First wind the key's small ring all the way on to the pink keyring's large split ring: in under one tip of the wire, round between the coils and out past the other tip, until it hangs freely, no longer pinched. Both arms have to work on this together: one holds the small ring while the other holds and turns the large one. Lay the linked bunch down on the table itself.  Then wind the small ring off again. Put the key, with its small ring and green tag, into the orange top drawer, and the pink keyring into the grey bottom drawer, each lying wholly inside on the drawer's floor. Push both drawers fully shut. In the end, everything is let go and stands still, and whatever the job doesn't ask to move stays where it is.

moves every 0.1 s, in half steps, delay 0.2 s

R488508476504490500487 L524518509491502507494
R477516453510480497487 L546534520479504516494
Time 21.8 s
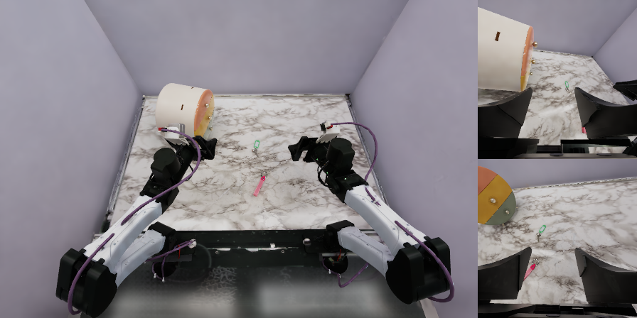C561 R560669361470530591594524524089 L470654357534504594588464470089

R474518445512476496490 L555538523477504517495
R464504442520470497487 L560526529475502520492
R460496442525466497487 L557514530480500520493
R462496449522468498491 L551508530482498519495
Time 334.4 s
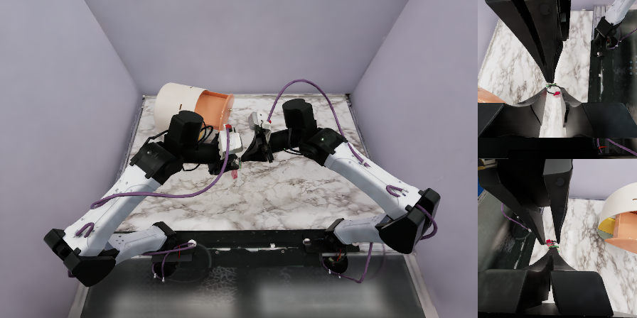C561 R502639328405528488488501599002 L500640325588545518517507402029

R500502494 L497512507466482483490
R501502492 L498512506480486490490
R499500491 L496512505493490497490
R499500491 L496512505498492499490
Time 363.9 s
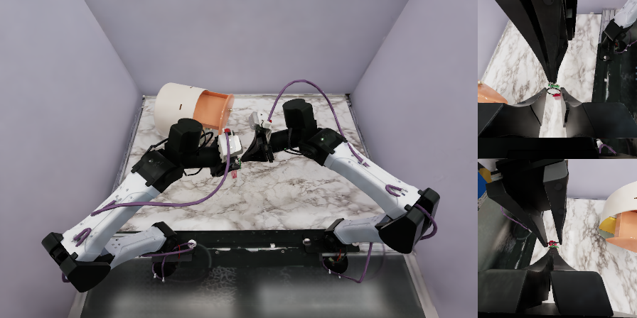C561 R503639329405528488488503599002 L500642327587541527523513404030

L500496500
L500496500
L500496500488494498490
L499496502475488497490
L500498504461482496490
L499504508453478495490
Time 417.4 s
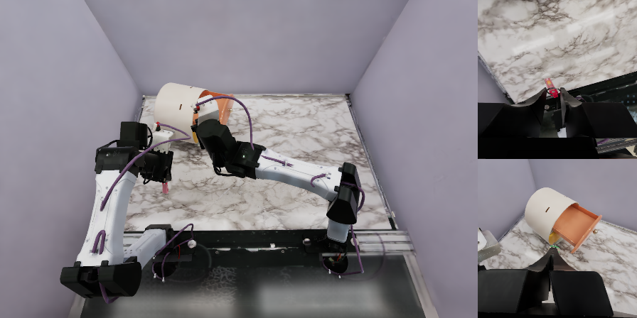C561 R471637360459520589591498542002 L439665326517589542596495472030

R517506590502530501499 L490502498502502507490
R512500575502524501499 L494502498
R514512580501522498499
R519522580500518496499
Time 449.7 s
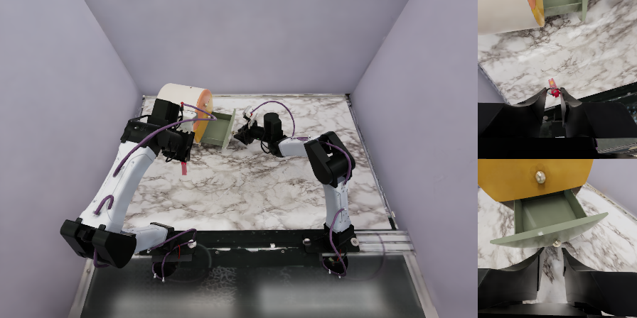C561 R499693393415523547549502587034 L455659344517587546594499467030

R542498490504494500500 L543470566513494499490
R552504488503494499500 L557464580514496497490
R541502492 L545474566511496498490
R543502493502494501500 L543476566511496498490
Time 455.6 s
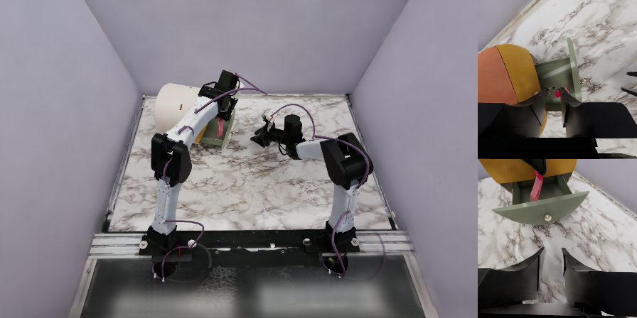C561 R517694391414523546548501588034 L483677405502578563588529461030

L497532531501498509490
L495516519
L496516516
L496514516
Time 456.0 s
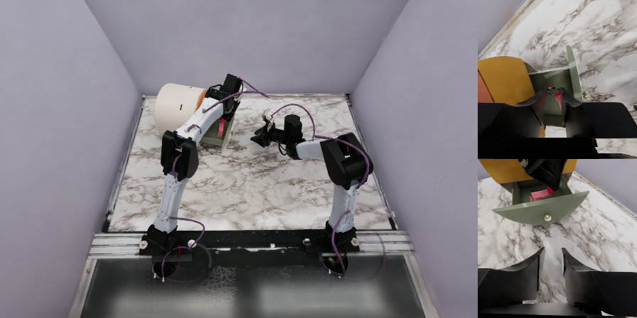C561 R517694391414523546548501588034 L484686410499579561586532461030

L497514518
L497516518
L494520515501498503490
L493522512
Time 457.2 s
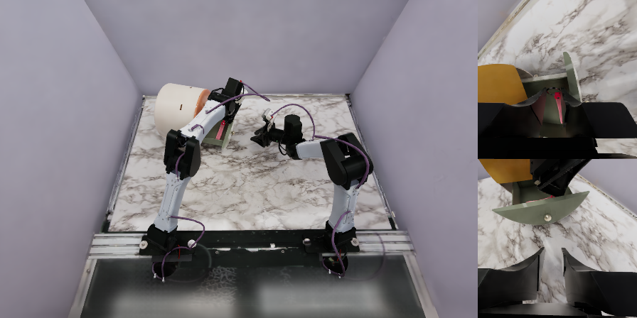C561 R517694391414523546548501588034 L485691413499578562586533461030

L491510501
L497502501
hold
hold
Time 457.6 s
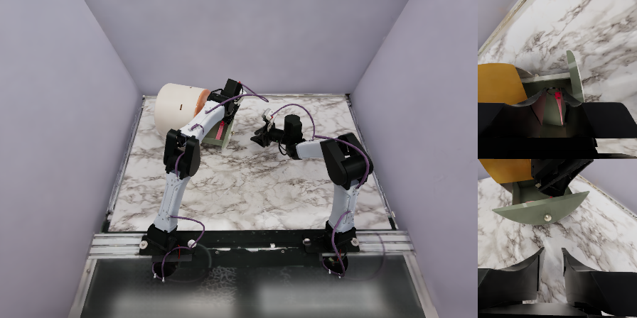C561 R517694391414523546548501588034 L483693413497579562586533461030

hold
hold
L503502499500500500508
L503504499
L502504501500500500514
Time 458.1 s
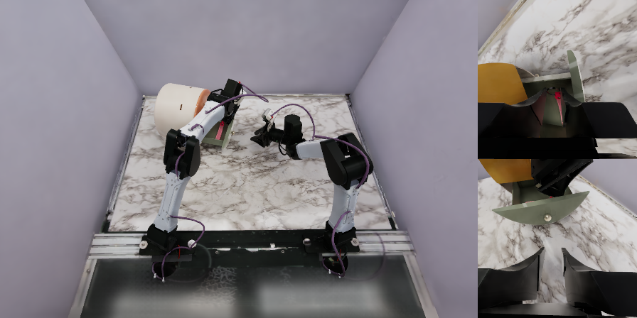C561 R517694391414523546548501588034 L483693413497579562586534461030

L503504499
L503504499
L503504499500500500490
L503504499500500500490
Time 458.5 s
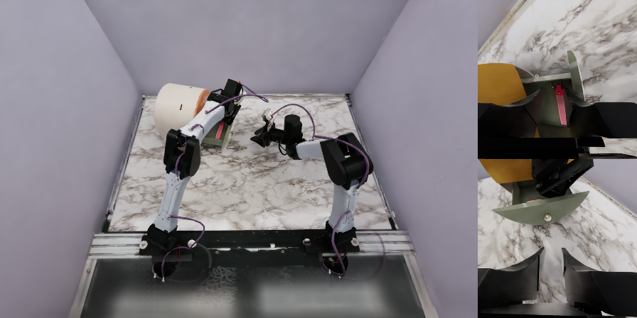C561 R517694391414523546548501588034 L483693414497579562586534462043

L503504499500500500492
L501504498
L501504498
hold
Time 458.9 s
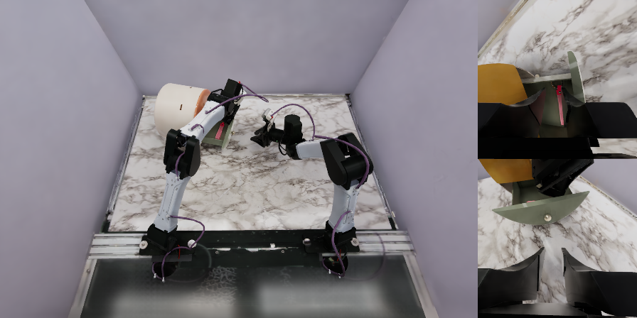C561 R517694391414523546548501588034 L483693414497578562586534462033

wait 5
L501488496
L504476495502502501500
L507464492
L508450490504502501500
L512432481505502498500
L518412475508504497500
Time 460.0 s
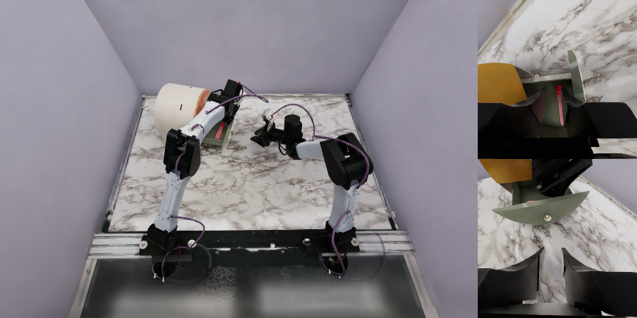C561 R517694391414523546548501588034 L483693413496579561586534462033

L520392465510504491500
L518370458513504488500
L509352443512502479500
L501352430509500471500
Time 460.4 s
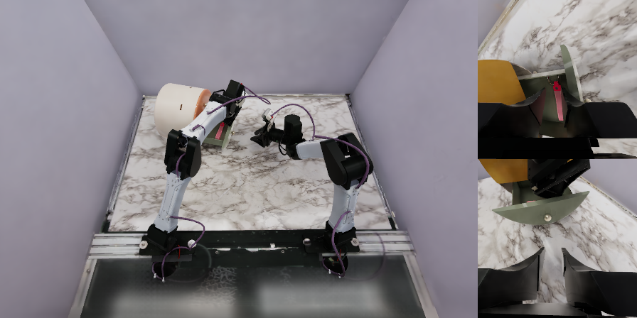C561 R517694391414523546548501588034 L485691411496580560585535460033

L496364419503500465500
L496378415498500461500
L500412434498500467500
L503442454497500475500
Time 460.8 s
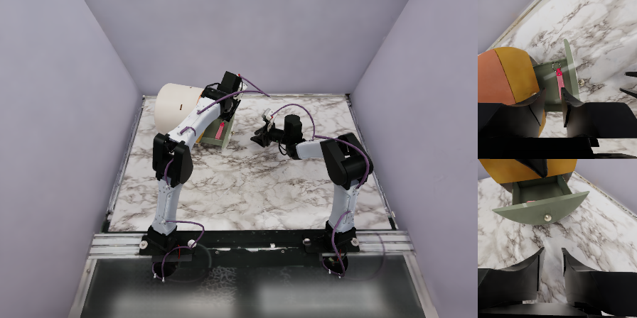C561 R517694391414523546548501588034 L485674403504577564587529460033

L500466472497498484500
L499480480495500490500
L498480482497500490500
L499476485499500491500
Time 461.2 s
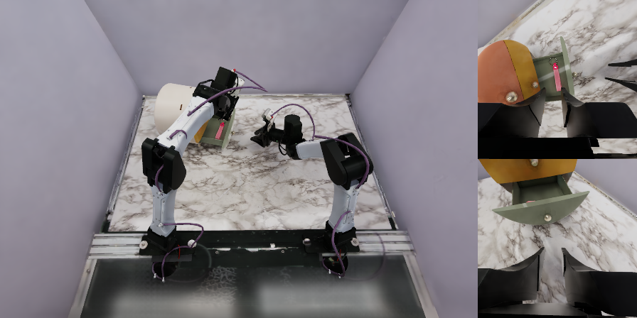C561 R517694391414523546548501588034 L485668398510576564589521461033

L498474489501498492500
L497472490502498494500
L498476493
L499484497
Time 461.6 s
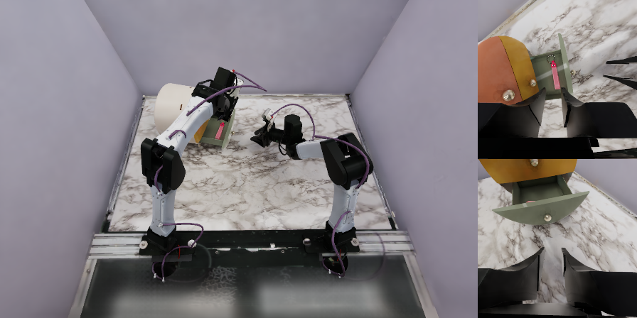C561 R517694391414523546548501588034 L485667396512578562590518460033

L501494503
L501502503
L500502504
L502502505
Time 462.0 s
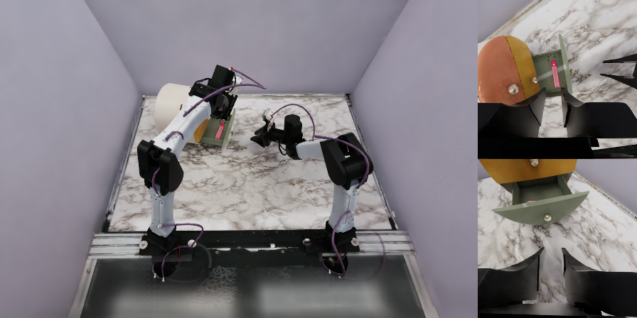C561 R517694391414523546548501588034 L485664395513577563590517461033

L502502505
L502502505
L502502505
L502502505
L502502505
L502502505
L503506503
L501508503
L501508503
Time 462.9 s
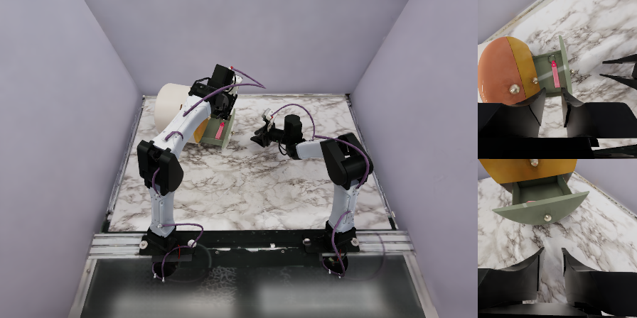C561 R517694391414523546548501588034 L485664396513576563591517461033

L502510501
R478502507 L495504473496500494506
R457502512 L487496444493498489506
R440504516 L480492418491494484505
R429518514 L475468403495492479500
R426532508490502498500 L475446403501492475500
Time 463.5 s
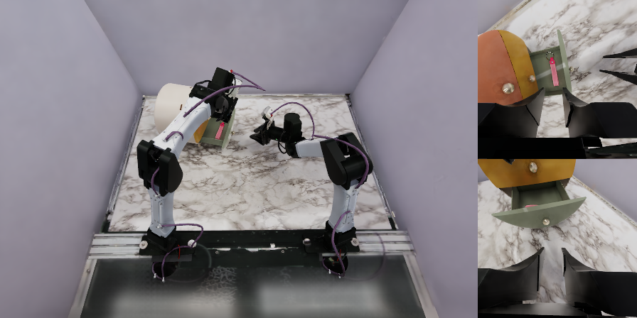C561 R515691393414520547548499588034 L484668392513579560591515461038

R431534508488502498500 L475448407501492475500
R443534508488504498500 L465466412499492480500
R450534507489504496500 L457486415494494487500
R457536505487504495500 L450500417493496491500
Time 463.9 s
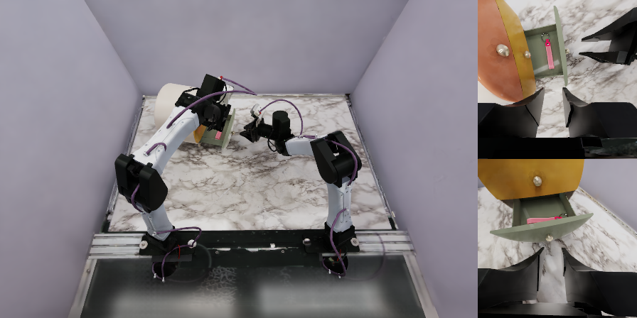C561 R504690396413518546547498588034 L480662378518579558593506463038

R465540502487502495500 L444504417491496495500
R468540499487502495500 L441506413491498496500
R474540496487502495500 L439506413489500500500
R474540496487502495500 L435510411489502502500
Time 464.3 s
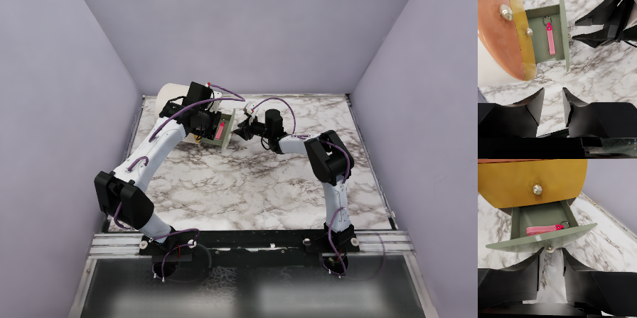C561 R497690398414518547547497588034 L472661367519580557594502466038

R472538496487502495500 L434514409488502504500
R474536496488500493500 L435520407488504504500
R469538497488500493500 L436520405486504503500
R465536497489500494500 L437520406485506505500
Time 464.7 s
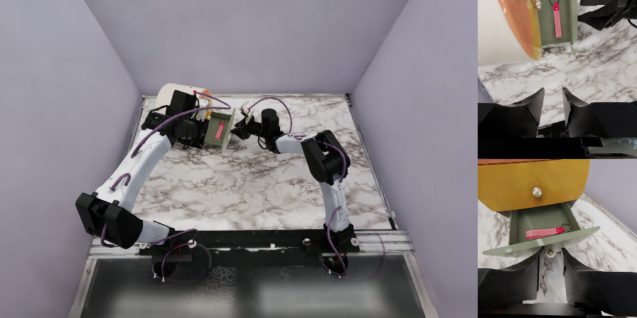C561 R494690399414518547548498588034 L463661357518582555595500469038

R460538498489500496500 L437522407485506505500
R449538498489500496500 L459522429488508504500
R440536501489500496500 L478522447489508502500
R433536502489502494500 L496520466490510503500
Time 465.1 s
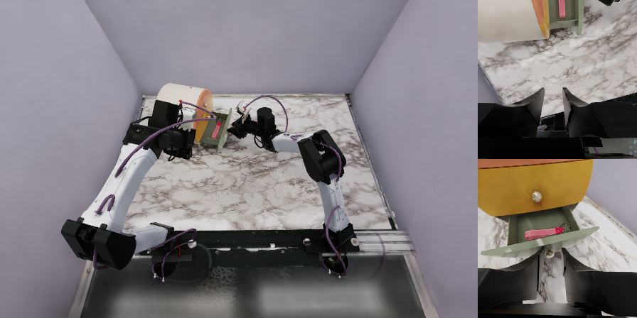C561 R490690400414518547548498588034 L453661346516584553596500471038

R431538502488502493500 L501520475491508501500
R451538499488502493500 L500520477493506502500
R456538496488502493500 L500520478493506502500
R463540497488502493500 L499516480493504502500
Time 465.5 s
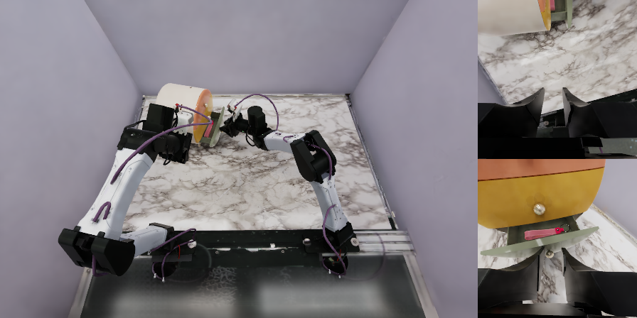C561 R481690403414518547548498588034 L451662344516584551595500469038

R465538497489500494500 L501504487
R464540495489500494500 L500498494
R469540492489500494500
R471540493488500493500
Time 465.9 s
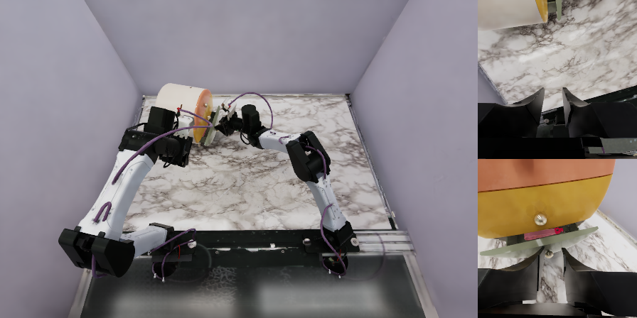C561 R476690404414518548548498588034 L451664341516586548595500468038

R476540491488500493500
R478540491489500494500
R478540491489502494500
R473540492489500496500
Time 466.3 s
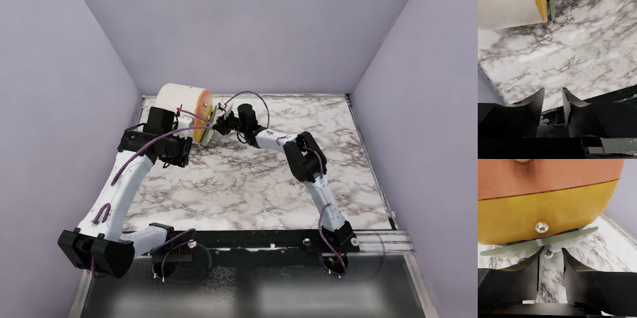C561 R473690405414519547548498588034 L451664341517586548594500467038

R476540491489500496500
R481540488489500494500
R488540487489500494500
R489538485489500494500
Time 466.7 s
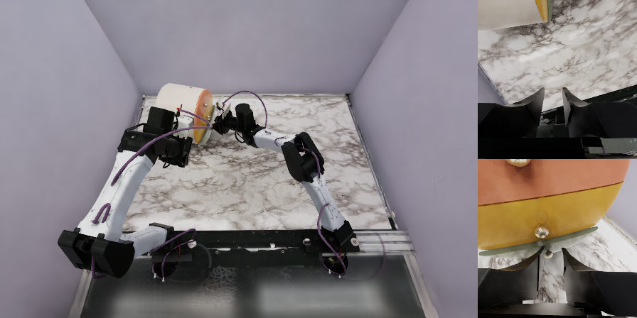C561 R471690406414518547548498588034 L451664341517586548594500467038

R490538486489500494500
R490538486491500495500
R490534488491500495500
R493526491493500495500
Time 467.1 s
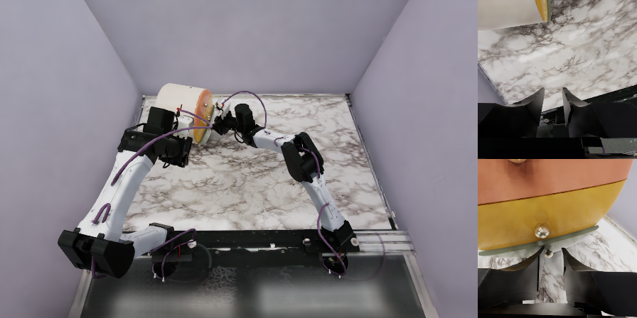C561 R470691405414520548548499588034 L451664341517586548594500467038

R498514495
hold
R504490506
R504490506
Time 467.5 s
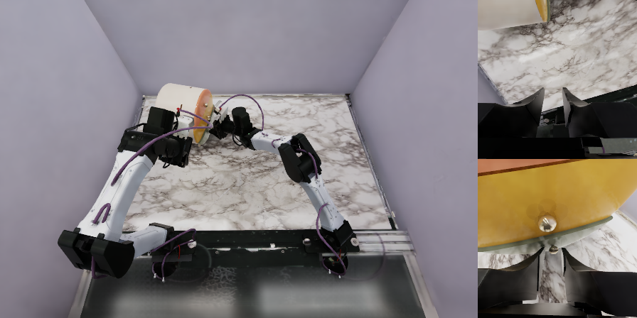C561 R469696403415524546548501588034 L451664341517586548594500467038

R504490506
R502490505
R500490504
R499490502
R499492502
R499492502
R499492502
R495492502
R490494503
R488496504
R490504505
R494516500
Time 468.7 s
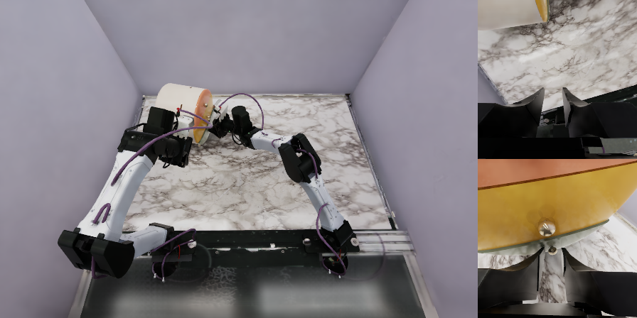C561 R468694404415523547548501588034 L451664341517586548594500467038

R497526497
R498528495
R498528495
R498528495
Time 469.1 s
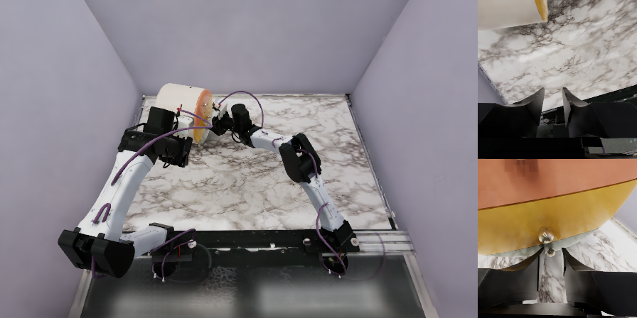C561 R468692405415521547548500587034 L451664341517586548594500467038

R498526495
R497518497
R497508497
hold
R499496497
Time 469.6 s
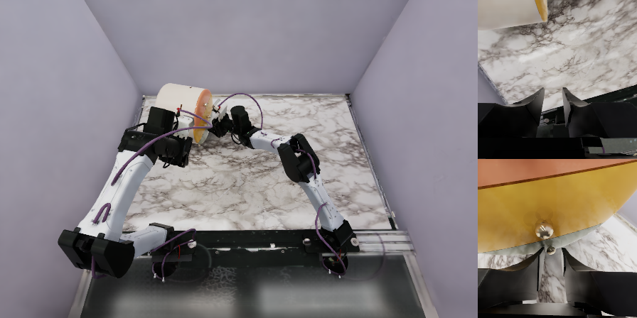C561 R468695405415523547549501587034 L451664341517586548594500467038

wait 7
R500496500
R513494494
R525490486
R539484481
R552468477
R564420484510498508505
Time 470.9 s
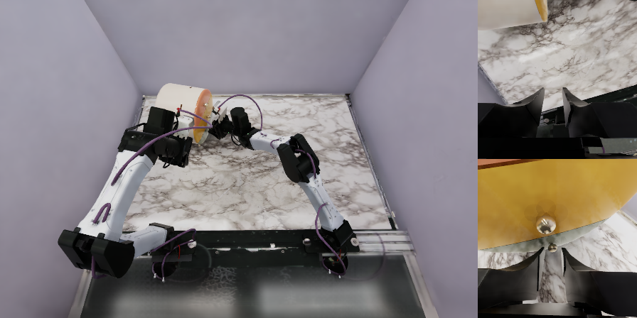C561 R469699403415526546548502588034 L451664341517586548594500467038

R579386496515500512505
R594366501517498513505
R603364500517498513500
R572400495514496509500
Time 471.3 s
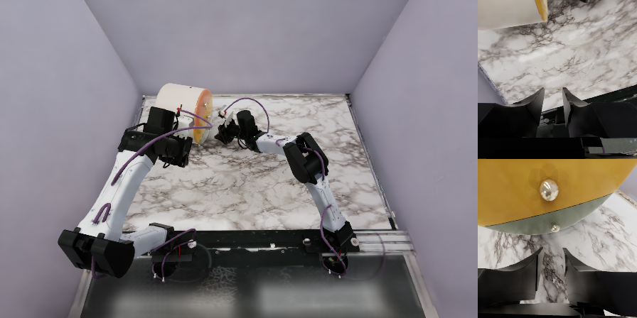C561 R477698398416530546549505587039 L451664341517586548594500467038

R540438492511494506500
R511472489507492503500
R502496484504492500500
R501498485504492500500
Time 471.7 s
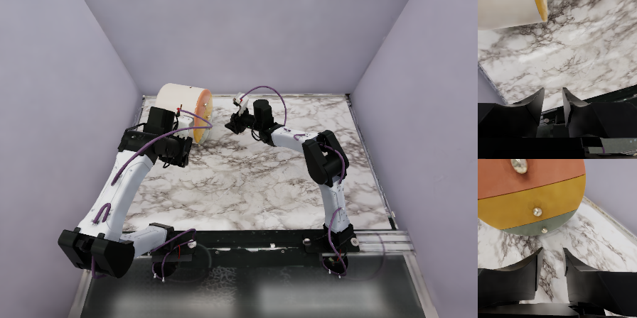C561 R489683401417524550552503585040 L451664341517586548594500467038

R501498485504492500500
R502494490506494500500
R500486494506496500500
R500480500507498503500
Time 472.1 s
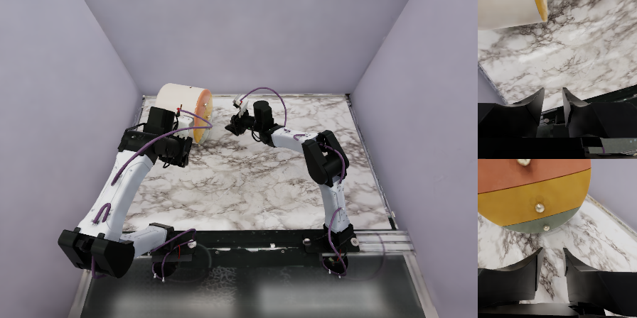C561 R489685399416525547550504587040 L451664341517586548594500467038

R501476503506500502500
R501480503
R501488503
hold
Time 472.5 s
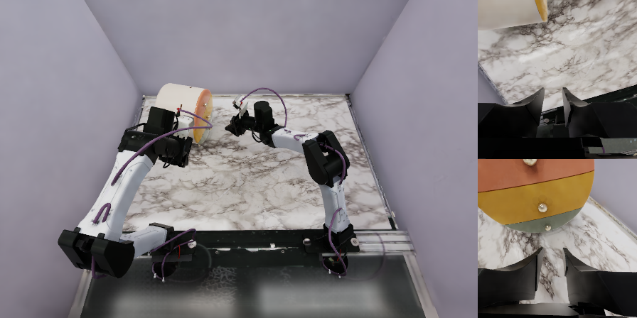C561 R489683399415524547548502588040 L451664341517586548594500467038

R501506503
R501508503
R501508503
R501508503
R501506503
R501506503
R501508503
R501506503
R500506500
R500506500
R500506500
R500506500
R500506500
R500506500
R500506500
R500506500
R500504500
R500504500
hold
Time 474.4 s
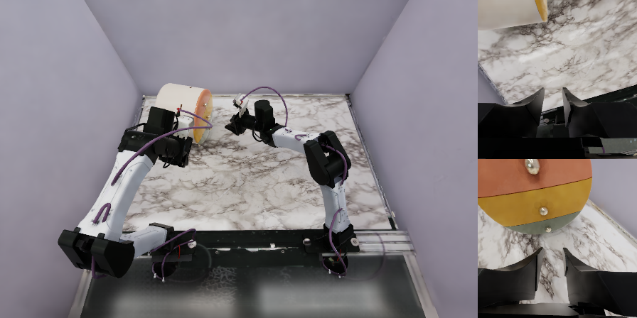C561 R489682399415523547548501588040 L451664341517586548594500467038

done
